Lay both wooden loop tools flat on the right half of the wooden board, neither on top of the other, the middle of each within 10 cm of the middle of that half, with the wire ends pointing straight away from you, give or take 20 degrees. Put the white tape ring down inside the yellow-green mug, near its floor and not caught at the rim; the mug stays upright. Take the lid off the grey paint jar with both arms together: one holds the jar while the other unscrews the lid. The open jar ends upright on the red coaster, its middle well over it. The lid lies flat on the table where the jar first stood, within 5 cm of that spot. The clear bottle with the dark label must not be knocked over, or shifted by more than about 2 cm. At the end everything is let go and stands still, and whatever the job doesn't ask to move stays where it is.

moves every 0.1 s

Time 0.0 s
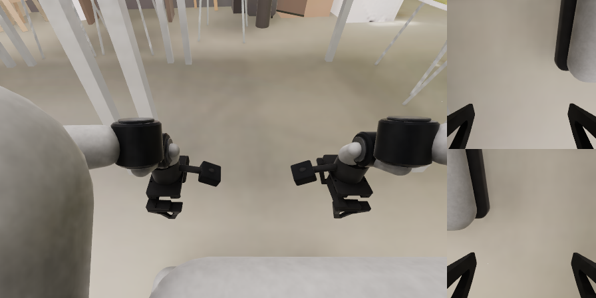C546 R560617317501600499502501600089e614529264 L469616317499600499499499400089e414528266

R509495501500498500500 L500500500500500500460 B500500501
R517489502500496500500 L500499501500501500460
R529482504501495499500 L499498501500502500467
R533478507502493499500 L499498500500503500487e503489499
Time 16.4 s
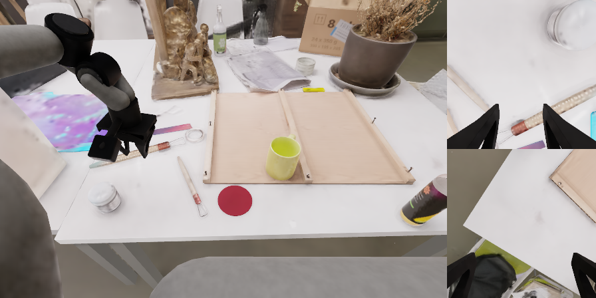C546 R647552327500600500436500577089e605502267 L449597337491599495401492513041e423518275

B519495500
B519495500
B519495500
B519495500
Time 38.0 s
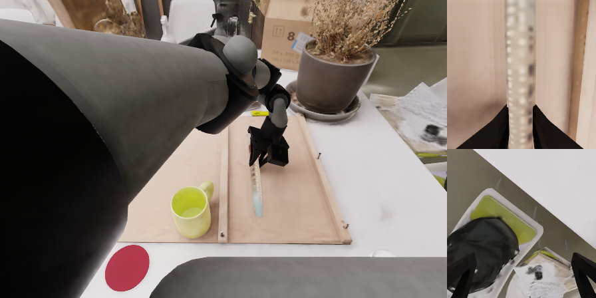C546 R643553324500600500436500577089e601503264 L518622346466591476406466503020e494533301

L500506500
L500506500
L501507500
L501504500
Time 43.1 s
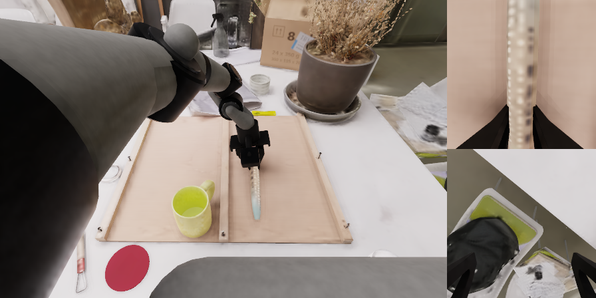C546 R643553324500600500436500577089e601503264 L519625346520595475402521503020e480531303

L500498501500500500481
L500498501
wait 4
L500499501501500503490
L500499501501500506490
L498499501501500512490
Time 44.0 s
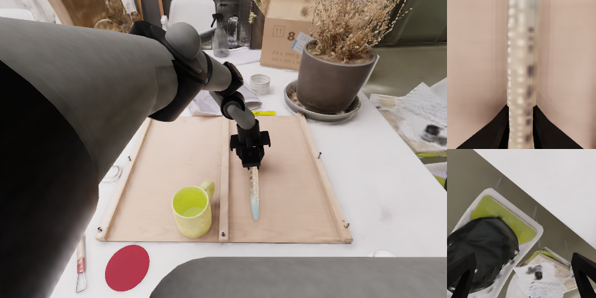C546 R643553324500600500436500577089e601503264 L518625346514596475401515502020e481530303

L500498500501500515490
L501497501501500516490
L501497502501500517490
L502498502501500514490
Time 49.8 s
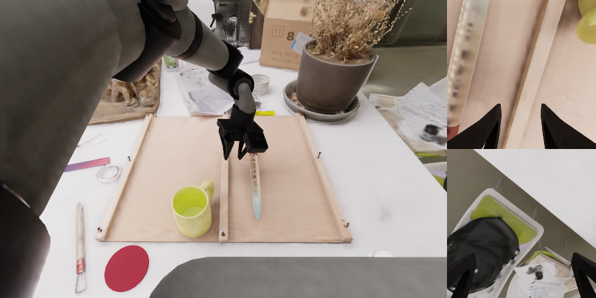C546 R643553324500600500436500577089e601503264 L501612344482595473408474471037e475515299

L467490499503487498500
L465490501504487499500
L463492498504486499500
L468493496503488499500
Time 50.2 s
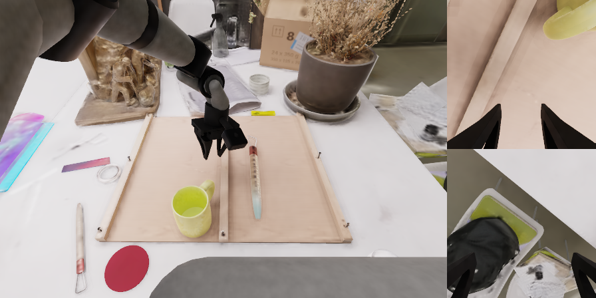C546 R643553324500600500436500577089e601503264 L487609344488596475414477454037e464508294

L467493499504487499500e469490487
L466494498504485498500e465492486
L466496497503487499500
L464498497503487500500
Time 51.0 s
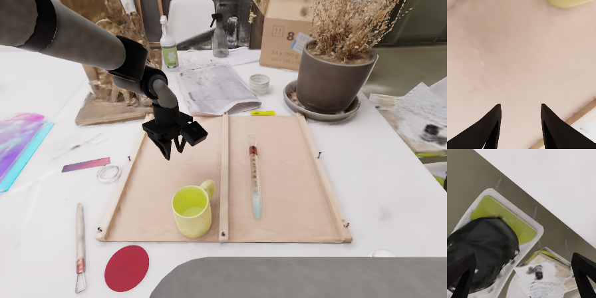C546 R643553324500600500436500577089e601503264 L463606343499598482437486424037e444504283

L467501495503487500500
L467501495503487501500
L467500496503486500500
L469498497503488500500e479502483
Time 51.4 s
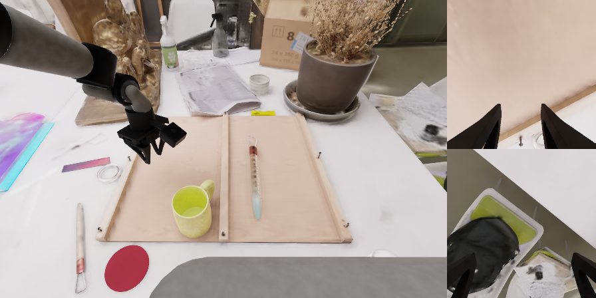C546 R643553324500600500436500577089e601503264 L450607342502599486453489413037e438503278

L466499496504487501500e477503482
L465501494503486501500
L468503492502488501500
L467502494503487501500
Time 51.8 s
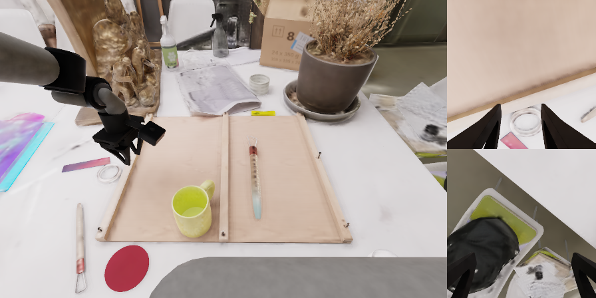C546 R643553324500600500436500577089e601503264 L438607340502600491469492405037e432504272

L465501496503485501500
L469502495503487501500
L472503496503488502500e487504488
L476504496502489502500e488505490
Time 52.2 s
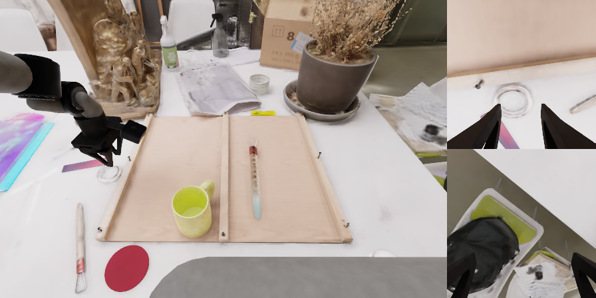C546 R643553324500600500436500577089e601503264 L426607340502600496487496401037e428505269

L480504495501491501500
L483504495501493501500
L488502498501495501500
L491503499502495501500
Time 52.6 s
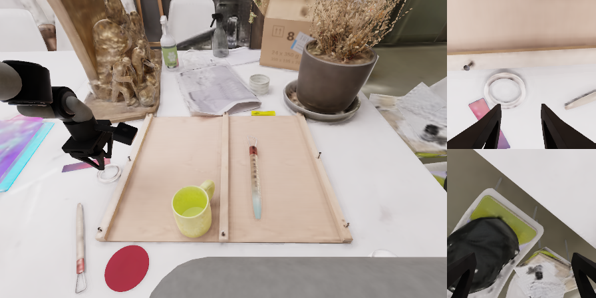C546 R643553324500600500436500577089e601503264 L421609339501600497496497400037e426506267

L491504499502495501500
L492504498501495500500
L493505497500496500500
L493504498501496501500
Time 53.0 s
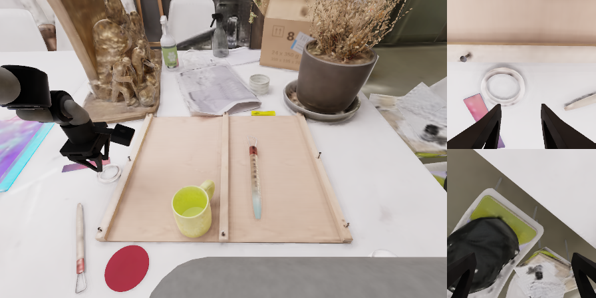C546 R643553324500600500436500577089e601503264 L418610338501600498502498400037e426507267

L493504499501496501500
L494504499501496501500
L495503498
L497501499
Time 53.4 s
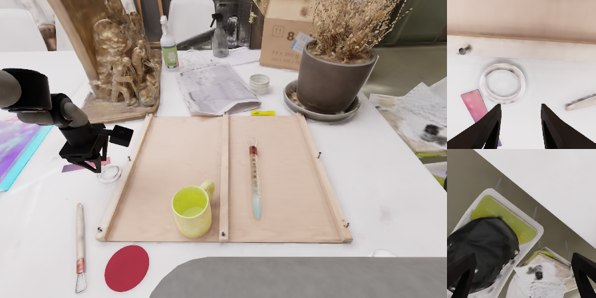C546 R643553324500600500436500577089e601503264 L417611338500600499505499400037e426507267

L497500499
L498500499
L498500499
L498500499
L498500499
L498500499
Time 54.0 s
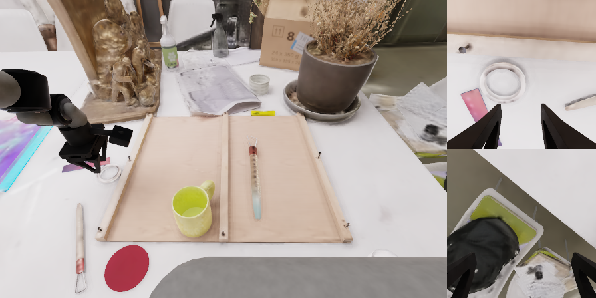C546 R643553324500600500436500577089e601503264 L417611338500600499506499400037e425507267

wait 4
L498507499
L496514498
L497521497
L499521498
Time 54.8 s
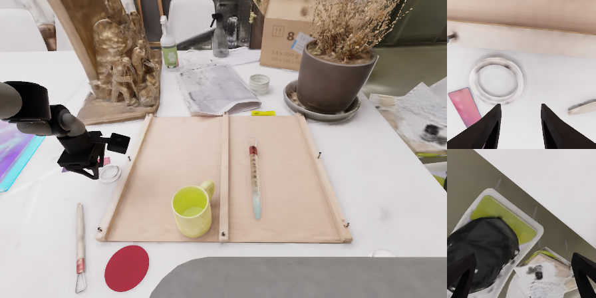C546 R643553324500600500436500577089e601503264 L414618337499600499509499400037e425510269

L502514499
L504511501
L504510503
L504508503
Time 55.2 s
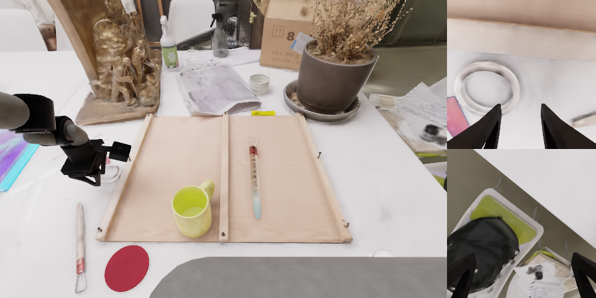C546 R643553324500600500436500577089e601503264 L413623336499600499509499400037e425513271

L506507503
L505504505
L505503504
L505503504
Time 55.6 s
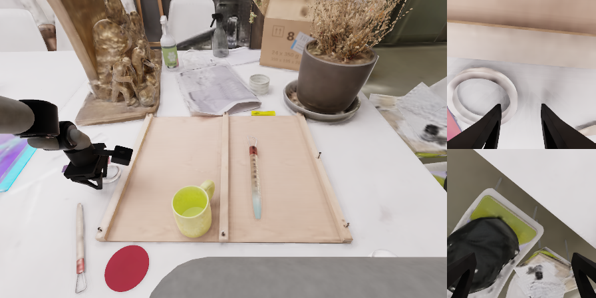C546 R643553324500600500436500577089e601503264 L413626336499600498509498400037e425514272

L505504505
L505504505
L506502504
L505500504
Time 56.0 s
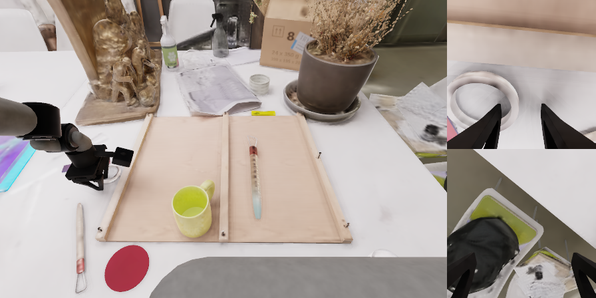C546 R643553324500600500436500577089e601503264 L413627336499600499509499400037e425515273

L505500504
L505500504
L505500504
L505500503
L505500503
L504500503
L504500503
L504500503
L504499503
L504500503
L504500503
L504499503
L504500503
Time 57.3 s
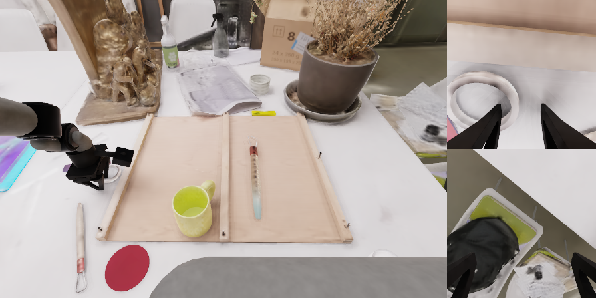C546 R643553324500600500436500577089e601503264 L413627336499600499508499400037e425515273

L504500503501501499462
L504500503501501499462
L504499500499501500478
L503500500500501500494
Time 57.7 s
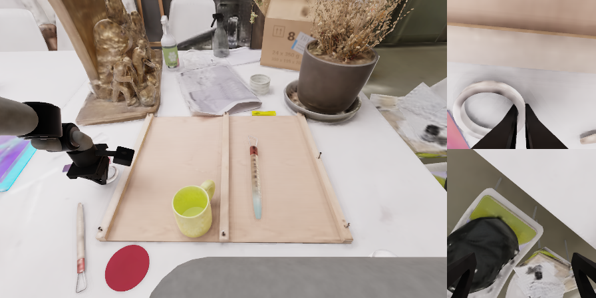C546 R643553324500600500436500577089e601503264 L413627337499600500508500400007e425515273

L502499500500501500494
L501499500500500500494
L502490500
L502481500
L515472493497495500494
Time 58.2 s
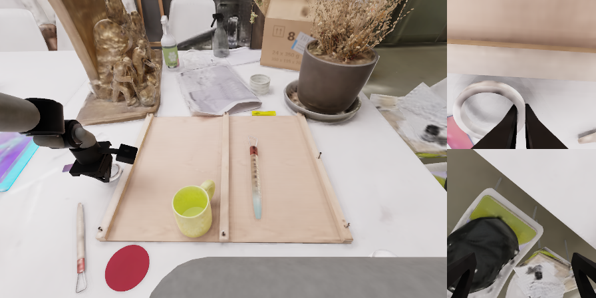C546 R643553324500600500436500577089e601503264 L416625337500600500505500400007e425514273

L522468485495489500494
L535468480493486498494
L537468479493485499494
L538468478492485499494
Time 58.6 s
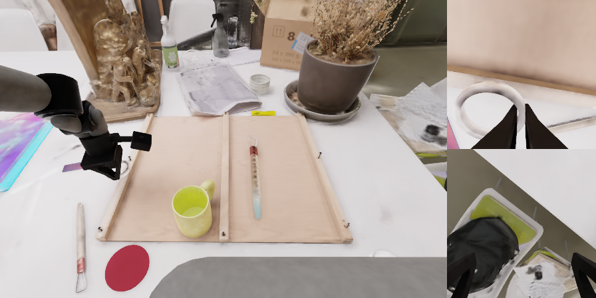C546 R643553324500600500436500577089e601503264 L431612330502599490526490404007e427505267

L539468478492485498494e501486485
L534472481494487498494e499490488
L531477484495489496494
L525480483495489497494
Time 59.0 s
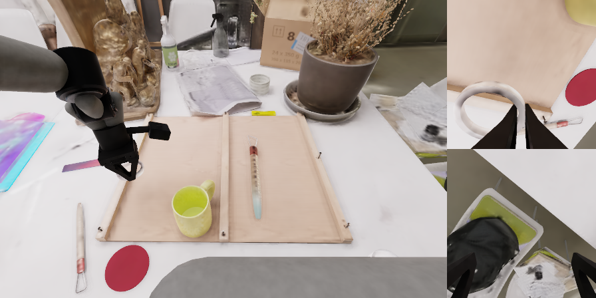C546 R643553324500600500436500577089e601503264 L445603322507598482541480411007e428501263

L527480485495489497494
L531481486496489497494
L529483486496489498494
L531485485496490498494
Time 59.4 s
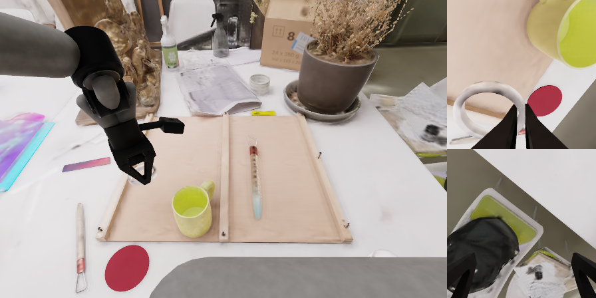C546 R643553324500600500436500577089e601503264 L456598316514596477552473419007e429499262

L531487486496490497494
L531488485496490497494
L530491485496490497494
L529494486497492497494
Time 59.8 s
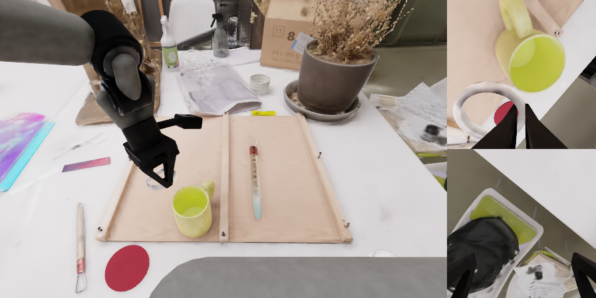C546 R643553324500600500436500577089e601503264 L471593310523594475563466430007e429498264

L524496487497493498494
L519496489497494499494
L511496494498496499494e498502502
L508497495499497499494e497502501
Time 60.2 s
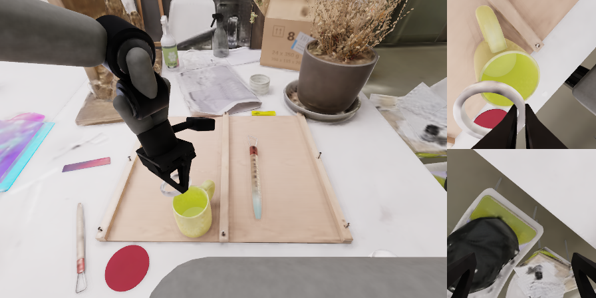C546 R643553324500600500436500577089e601503264 L478593307527593474566463435007e430499265

L509498493498497499494
L508498493498497499494
L506498495499497499494
L505499495
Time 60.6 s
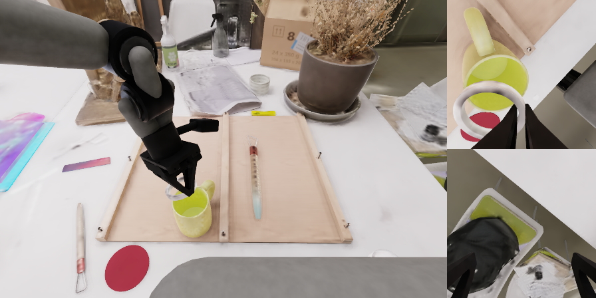C546 R643553324500600500436500577089e601503264 L481592305529592474568461439007e430499266

L505499496499498500494
L506499496
L506499497500498499494
L505498497
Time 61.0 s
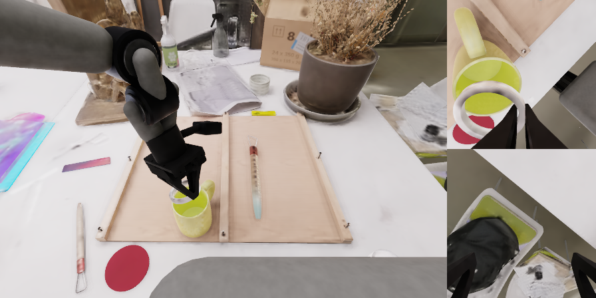C546 R643553324500600500436500577089e601503264 L483593304530592473570460441007e430499266

L503498498
L501498499
hold
L500498500
hold
L500498500
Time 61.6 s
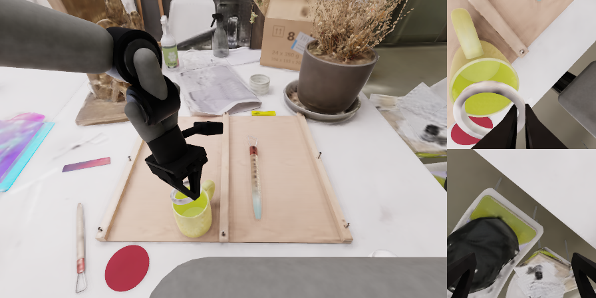C546 R643553324500600500436500577089e601503264 L483593303530591473570460441007e430499266

hold
hold
hold
L502506500499499499494
L504514500
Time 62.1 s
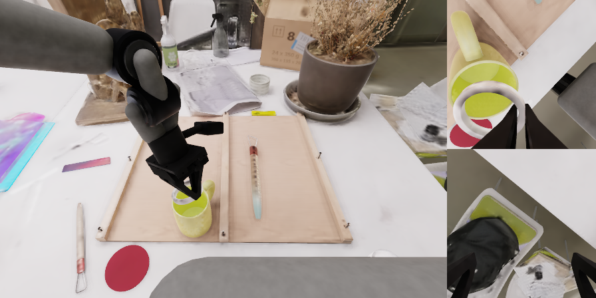C546 R643553324500600500436500577089e601503264 L484594303531591474570459441007e430499267

L501523500
L497527501
L496517502
L497514502
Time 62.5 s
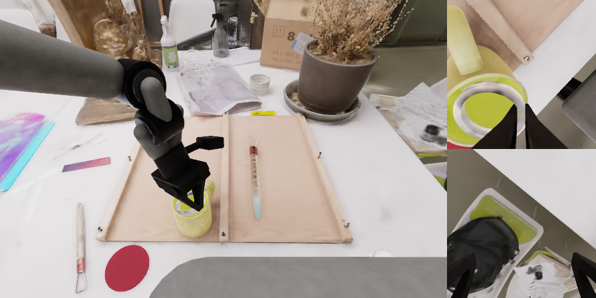C546 R643553324500600500436500577089e601503264 L484602302532590472570457442007e430503271

L499515503
L497517502
L497512500
L498509502
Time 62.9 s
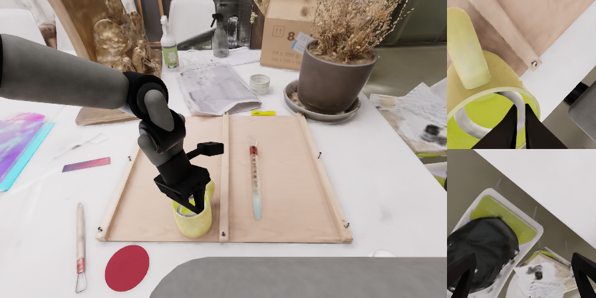C546 R643553324500600500436500577089e601503264 L484607303532591472570458442007e430505273

L499509502
L498509501
L498507501
L498507502
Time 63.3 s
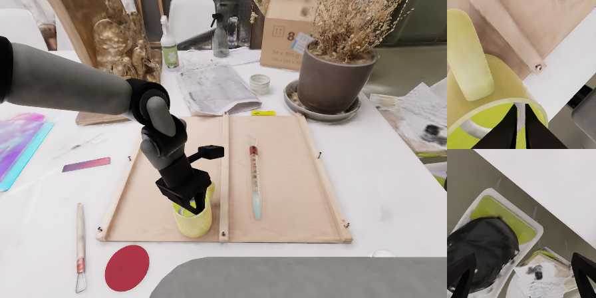C546 R643553324500600500436500577089e601503264 L484609303532591473570458442007e430507274

L498507501
L497507501
L498506501
L498504502
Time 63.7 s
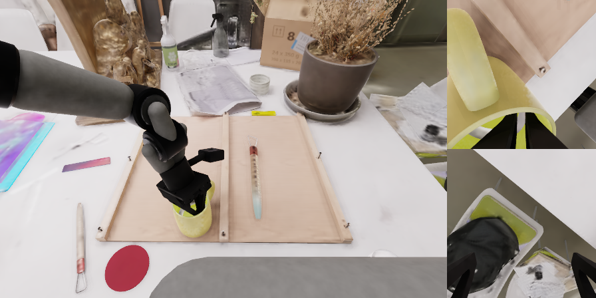C546 R643553324500600500436500577089e601503264 L484612303532591473570458442007e430508275

L498502501
L498501502
L498501501
L498501501
L498500501
hold
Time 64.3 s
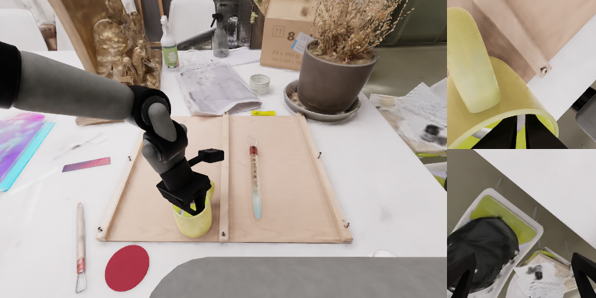C546 R643553324500600500436500577089e601503264 L484612303532591473570458442007e430508276

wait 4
L500500500500500500514
L500499500500500500506
hold
hold
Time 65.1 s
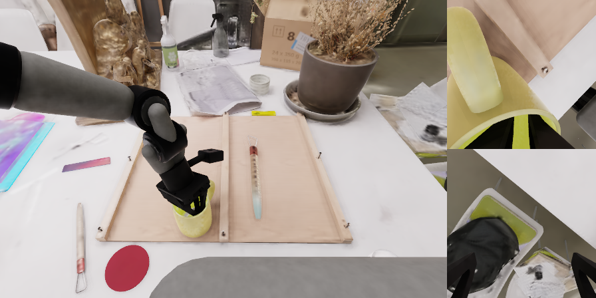C546 R643553324500600500436500577089e601503264 L484612303532591473570458442013e430508276

hold
hold
hold
L500489500
L500479500
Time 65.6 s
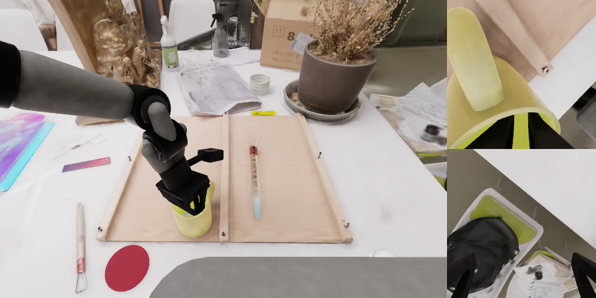C546 R643553324500600500436500577089e601503264 L483611304531591473570459441013e430507274

L496462500500499501500
L494450499500497500500
L482463499502491501522
L471481497503486503522
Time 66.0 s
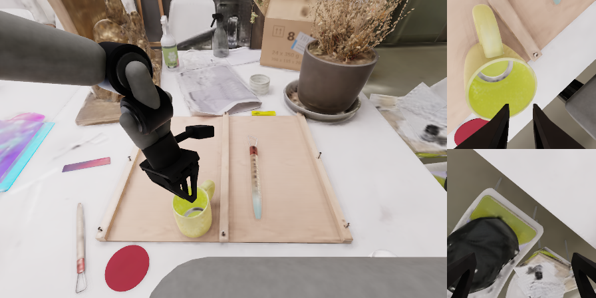C546 R643553324500600500436500577089e601503264 L478597305531593479575463446028e429500265

L470494494501488504513
L471496495502488504500
L468496497503486505500
L472497496502488504500
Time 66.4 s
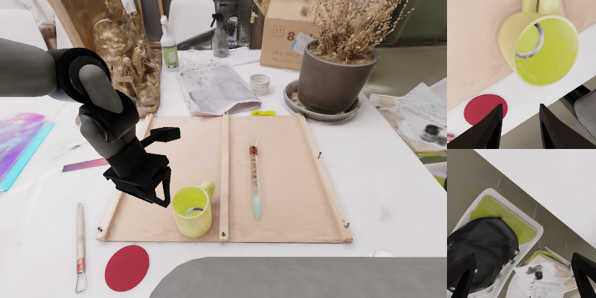C546 R643553324500600500436500577089e601503264 L465596302527595486586470460035e425499254

L473497498502488503500
L468497498502486504500
L470498498502488504500
L471497499502488504500
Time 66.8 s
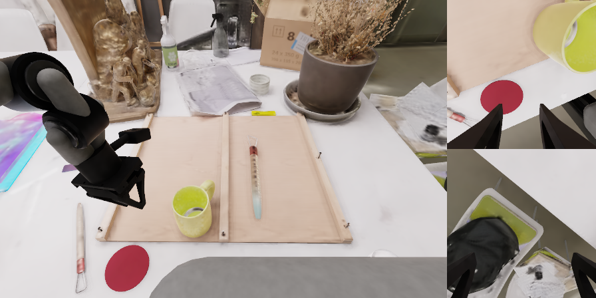C546 R643553324500600500436500577089e601503264 L453596301522597492593476473035e423499247

L469498498501486505500
L470498498501487504500
L472498498501488504500
L468498498501486505500
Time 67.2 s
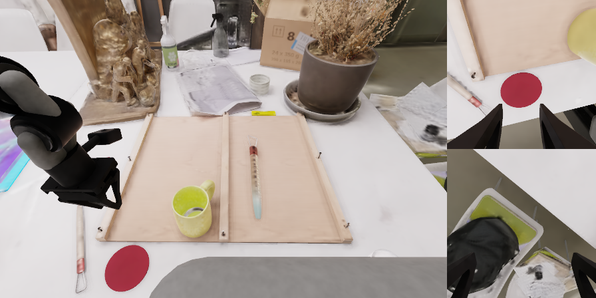C546 R643553324500600500436500577089e601503264 L441596301516599496598484490035e422500242

L471499498501488504500
L472500499501488504500
L469502499501486505500
L471503498500488504500
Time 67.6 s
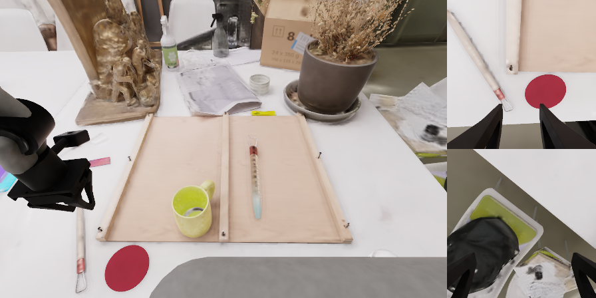C546 R643553324500600500436500577089e601503264 L428597300508600500599492507035e421501239

L474509497499489503500
L475514497499488504500
L476516495499489504500
L485511497499493502500
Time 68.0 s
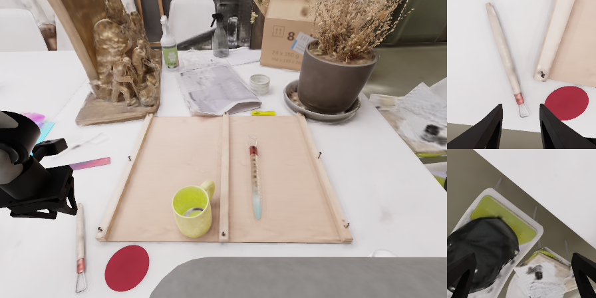C546 R643553324500600500436500577089e601503264 L418602299502600500598498521035e420502240

L492511499500496501500
L495514499500497500500
L497514498
L498510499500498500500
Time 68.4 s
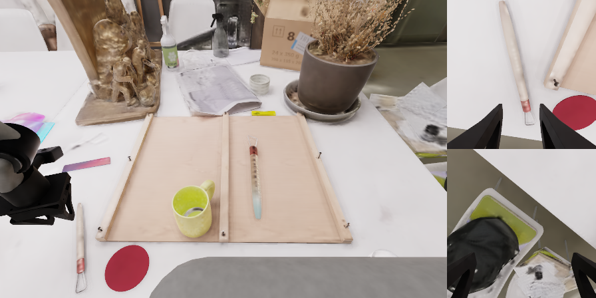C546 R643553324500600500436500577089e601503264 L415606299501600500597499525035e420503242

L500508500e495505502
L500507500e495505502
L499506498
L500506498
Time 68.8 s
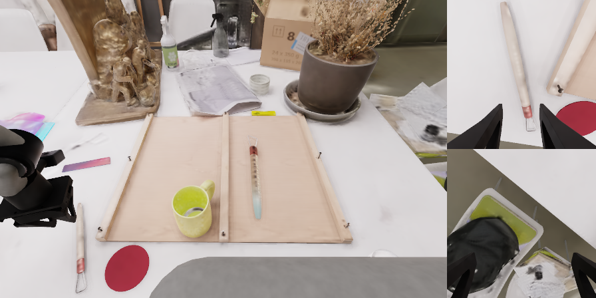C546 R643553324500600500436500577089e601503264 L415609299501600500597499526035e419505243

L500505500500499499500
L500505500
L500503500
L502501501
